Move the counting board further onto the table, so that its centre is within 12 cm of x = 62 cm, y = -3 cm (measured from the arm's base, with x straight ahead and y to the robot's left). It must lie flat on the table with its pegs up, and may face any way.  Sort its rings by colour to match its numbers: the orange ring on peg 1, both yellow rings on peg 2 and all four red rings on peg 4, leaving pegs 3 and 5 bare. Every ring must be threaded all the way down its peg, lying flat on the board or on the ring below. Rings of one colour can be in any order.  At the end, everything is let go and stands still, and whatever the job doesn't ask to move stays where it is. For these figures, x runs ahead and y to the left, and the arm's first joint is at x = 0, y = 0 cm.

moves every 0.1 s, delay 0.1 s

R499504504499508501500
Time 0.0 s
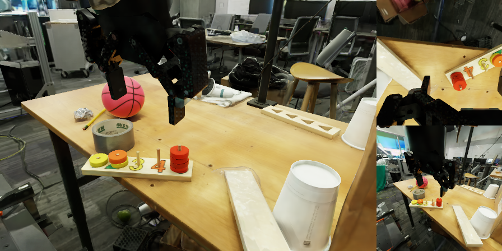C526 R489532323502597523416489553083e382435261

R497508509497515502500
R495514517496521503500
R495520523495525502500
R495526528495526502500
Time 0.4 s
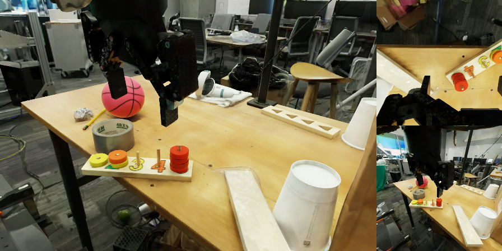C526 R487534325502598520424488564083e383434263

R494531531495527502500
R494534533495527503500
R494535534495528503500
R494536535495528503500
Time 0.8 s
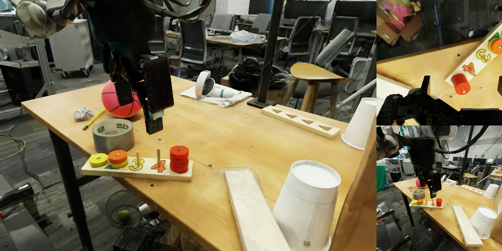C526 R484541335503599515443490581083e387430270

R494535536495527503500
R497526526496520502500
R498524525497518502500
R500520524497518502500
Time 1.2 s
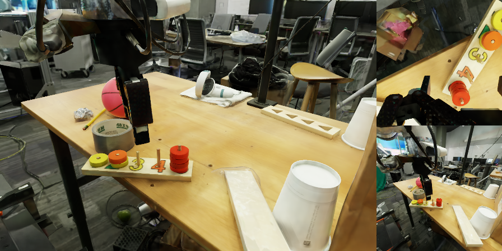C526 R481551343503600509464493593083e394427279

R500517525498517501500
R502513520499512501500
R502512518499512501500
R503510517499513501500
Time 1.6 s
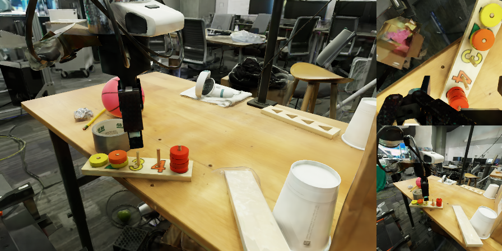C526 R479555348502600506477495597083e398425285

R503509517498513501500
R502509516499512501500
R503508514499510501500
R503507512499512501500
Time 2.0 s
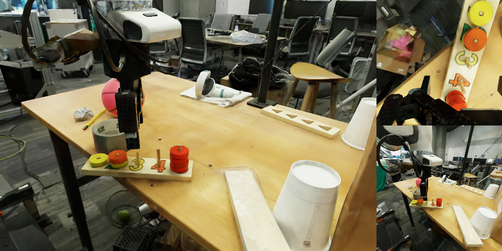C526 R478558351501600503488497599083e402425289

R504507512498514501500
R503507512498516501500
R504506510498513501500
R504505508499509501500
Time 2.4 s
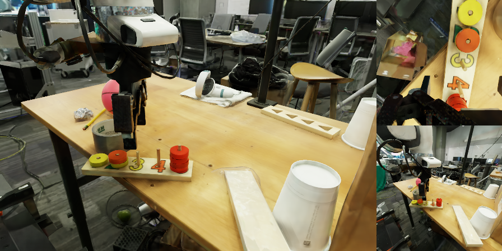C526 R478560354500600502500498600083e404425292

R505503505499505501500
R504501504500504500500
R504500503
R503500503
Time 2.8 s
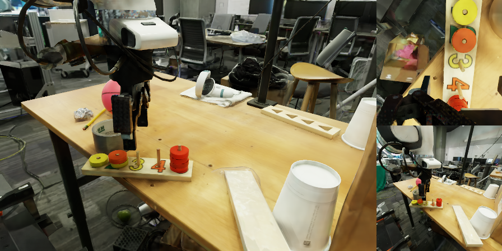C526 R478560354500600501505499600083e405425293

R503500503
R502501503
R501501502
hold
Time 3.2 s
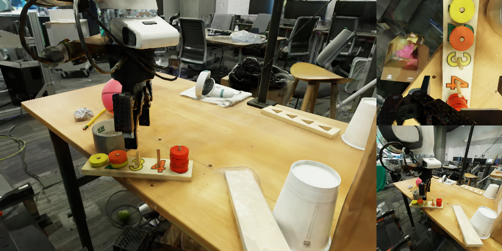C526 R479560355500600501507499600083e406425294

hold
hold
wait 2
R500506500500499500495
R500513500500499500495
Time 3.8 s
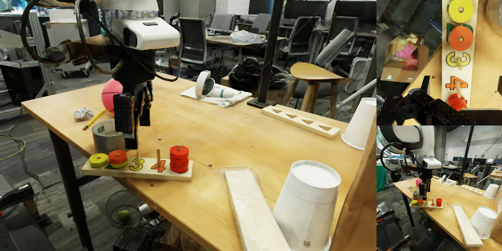C526 R479561355500600501507499600083e407425295

R500523500500499500495
R499530499
R498529498
R498526497
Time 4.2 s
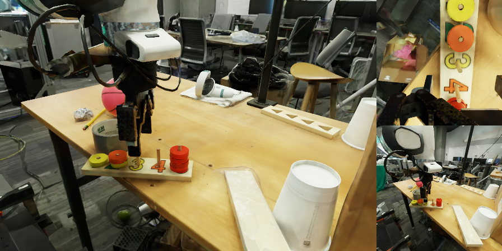C526 R479566356500600501507499600078e410425297

R498522497
R499518497
R499515497
R499513497
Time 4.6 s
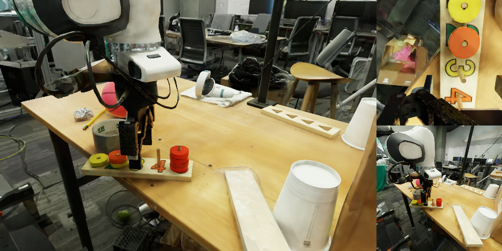C526 R479572356499600501507499600078e415426301

R498509497
R498509496
R499509496
R499510496
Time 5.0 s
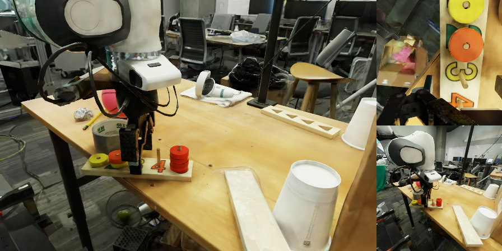C526 R479575356499600501507499600078e418426303

R499508496
R498506496
R498503496
R499501496
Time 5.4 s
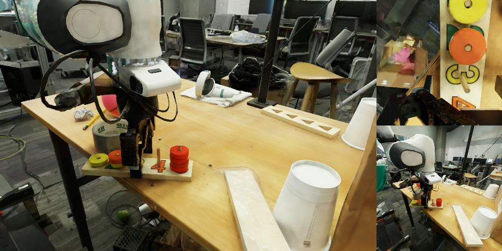C526 R479577356499600501507499600078e420427305

R499501496
R499500496
R499501496
R499500497
R499500498
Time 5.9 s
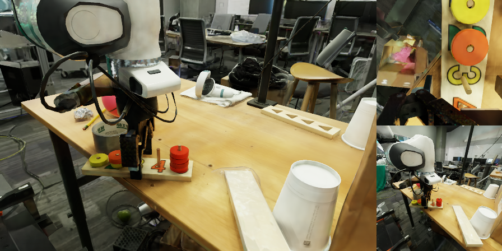C526 R479577356499600501507499600078e420427305

hold
hold
hold
hold
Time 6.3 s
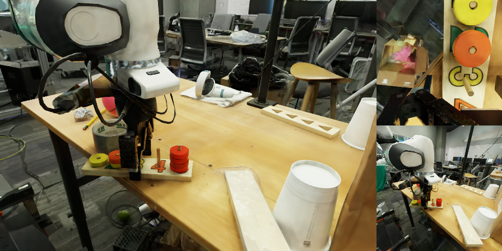C526 R479577355500600501506499600078e420427305

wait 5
R500498499500500500460
R500499499500500500460
R500499499500500500460
R499500499500500500460
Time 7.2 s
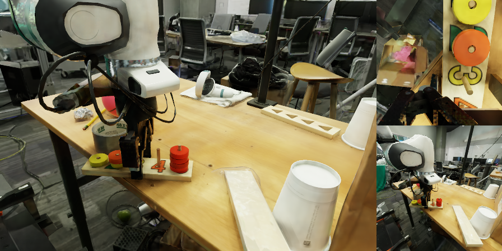C526 R479577356500600501506499600061e419427304

R499500499500500500460
R500500499500500500460
R500500499500500500460
R500500500500500500460
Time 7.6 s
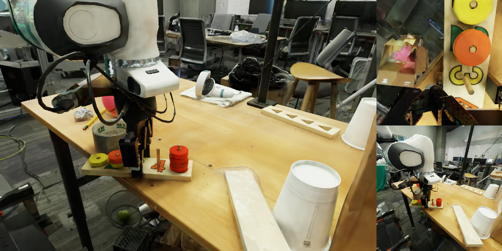C526 R479577355500600501506499600053e419427304

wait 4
R500487500
R500474500
R500455500
R499439500
R506442510500507501490
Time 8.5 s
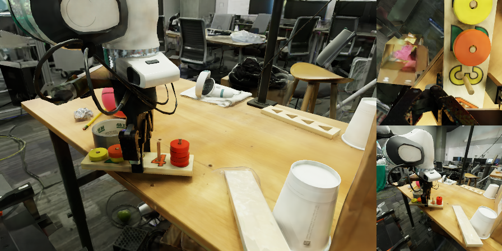C526 R479571355501600501507499600053e415426301

R513451520500514501490
R521471531500517502490
R526488539500517503490
R528500543499516503490
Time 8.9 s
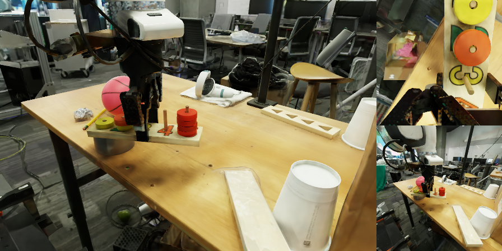C526 R484557358503600502519498598053e408425296

R530508546499516504490
R533511547498516505490
R534512546498516504490
R535512547498516504490
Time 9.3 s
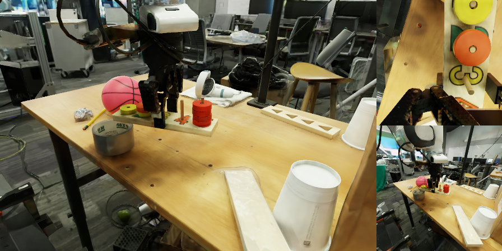C526 R492556368503600503535496594053e415426302

R535512547498516504490
R533512546498515504490
R530521544498517504490
R526528541498518504490
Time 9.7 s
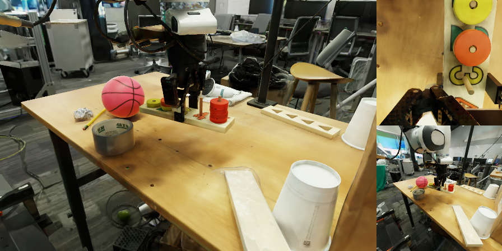C526 R502558378503600502550496586053e426429310

R519529533498514503490
R512532524498514503490
R508532516499513502490
R505530513499513502490
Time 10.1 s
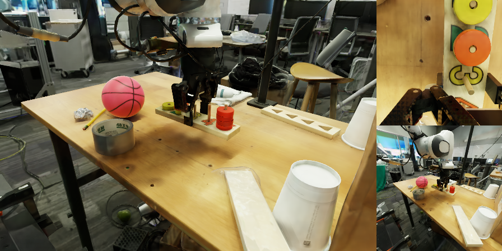C526 R507565385501600501563498577053e434434317

R504524511500510501490
R504521511500506501490
R504518512500503500490
R503516511
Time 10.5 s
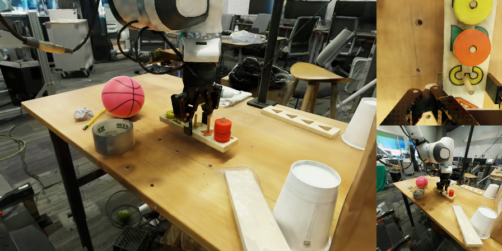C526 R507571385501600500571499571053e437436320

R503516511
R503516511
R503516510
R503516510
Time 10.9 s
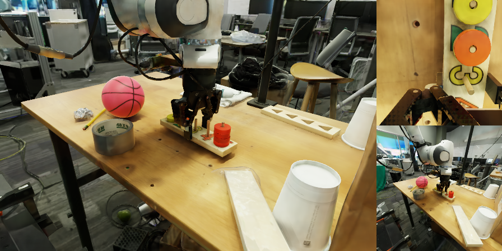C526 R507574385501600500571499570053e439437321

R503513510
R503510510
R503508510
R503506510
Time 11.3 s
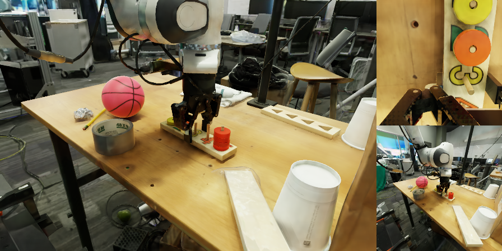C526 R507576385501600500571499570053e440438322

R502506509
R502505506
R501503503
hold
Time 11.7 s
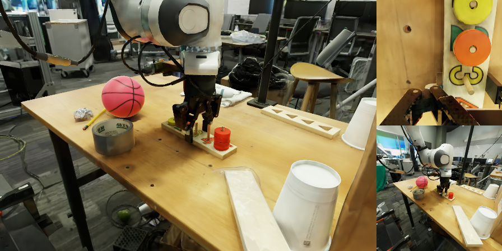C526 R508577388501600500571499570053e441439323

hold
R499501499
R499501499
R499501499
R499501499
R499501499
R499501499
R499501499
R499501499
R499501499500500501517
R499501499500500501517
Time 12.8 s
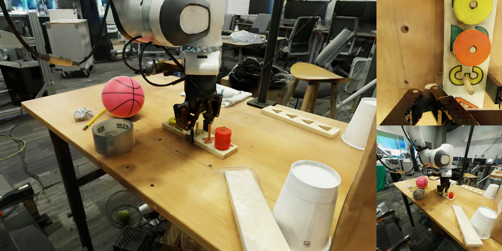C526 R508577388501600500571499570053e441440324

R499501499500500501517
R499500499500500501512
R499498500
R500496501
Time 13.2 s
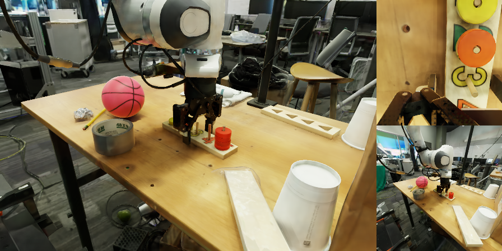C526 R508578387500600500571500570070e441440324

R500496501
R500496501
R500496501
R499497500
R499497499
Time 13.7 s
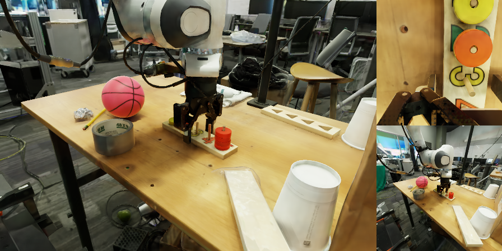C526 R508578388500600500572500570070e441440324

R498498499
R496488498
R495477497
R488474504499500501492
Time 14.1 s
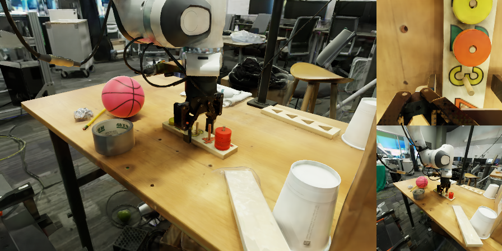C526 R508577388500600500571500570070e441440324

R484476510499500501492
R481482514499500501494
R481489515
R484493513
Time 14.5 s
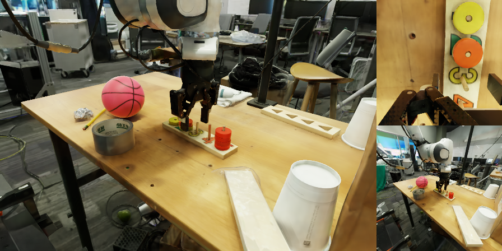C526 R505570391499600500570500571062e438437322

R489496509
R492499507
R494502507
R494504508500502499500
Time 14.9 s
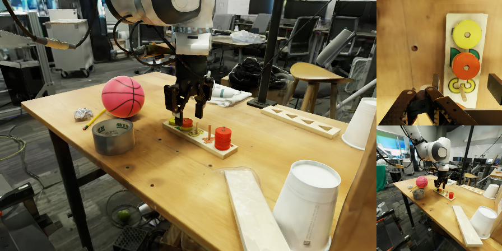C526 R502569394499600500570500572062e436437322

R494505509
R494507510
R496507509
R498507507500503499500
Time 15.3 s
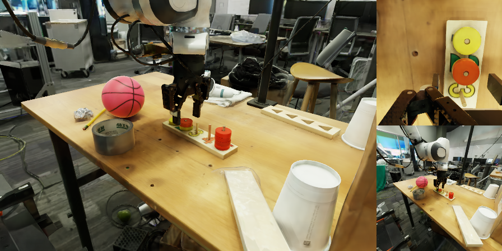C526 R501569395499600500570500572062e436437323

R499507505500503499500
R500507505
R500507504
R500507504
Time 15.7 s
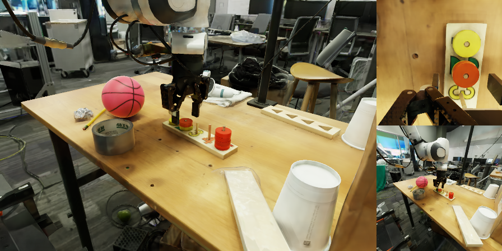C526 R500569395499600500570500571062e436437323

R501507504
R502505504
R503503503
R503501501
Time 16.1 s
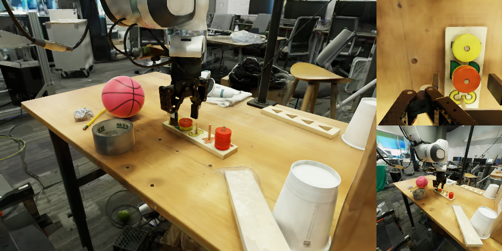C526 R499571396499600500572500570062e436437324

R503499500
R503499499
R502499499
R502499499
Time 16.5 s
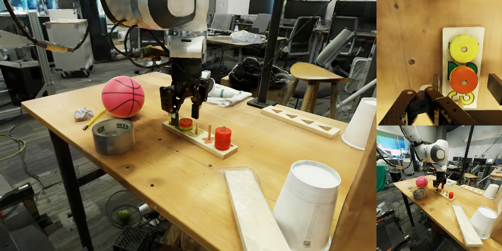C526 R500571397500600501572500570062e436438324

hold
hold
hold
hold
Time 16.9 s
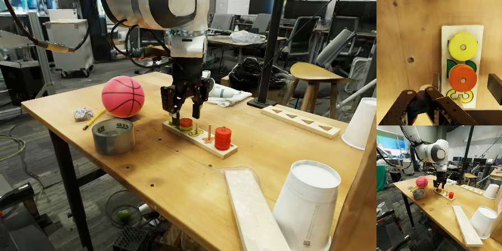C526 R501571397500600500571500570062e436438324

hold
R499500499500500500460
R499500499500500500460
R499500499500500500460
R499500499500500500460
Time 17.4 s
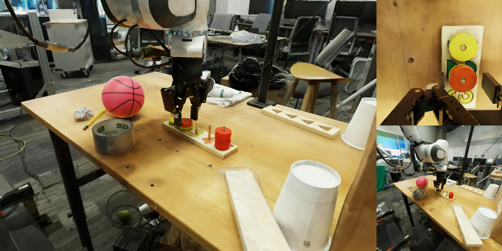C526 R501571397500600500571500570045e436438324

R499500499500500500460
R499500499500500500465
R499500499500500500465
R499500499500500500465
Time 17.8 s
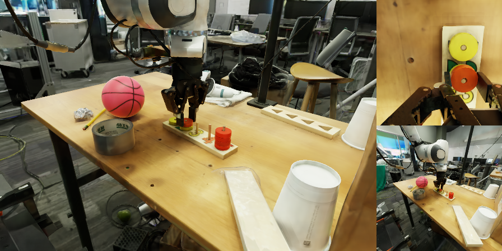C526 R501571397500600500571500570035e436438324

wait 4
R498495498
R497490496499500501490
R497483496
R497475496
R501472491
R505473486
R505480487
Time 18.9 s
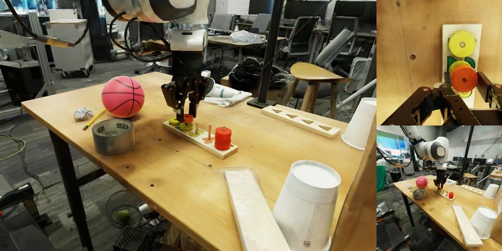C526 R501567396501600500572499570035e435436322

R506487485
R506492484
R506495484
R505495484
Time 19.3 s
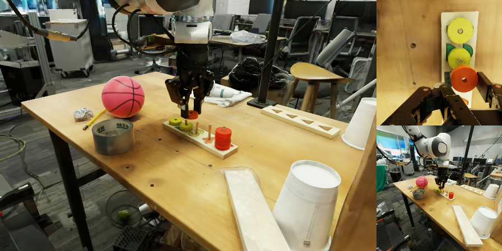C526 R504564393501600500573499569035e434435321

R504495486
R502495488
R501497490
R501499492501498501490
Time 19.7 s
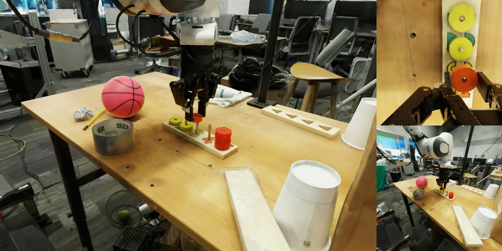C526 R506564390501600499573500569035e435435320

R501499494
R500498496
R500498497502498501490
R500497498502498501490
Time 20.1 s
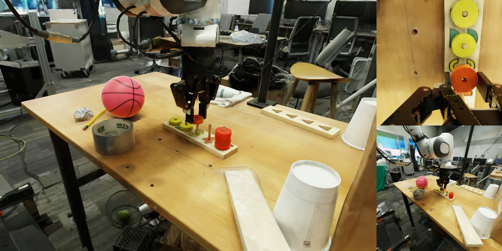C526 R507565389501600499573500569035e435435320

R500497498502498501490
R500497499
R499497500
R497497501
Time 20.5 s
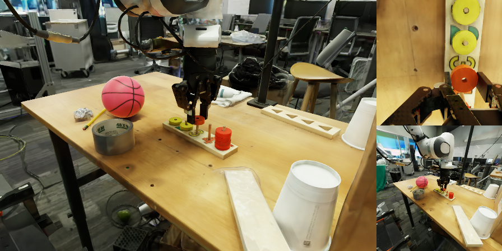C526 R507565388500600500572500570035e435435320

R497498502
R497499502
hold
hold
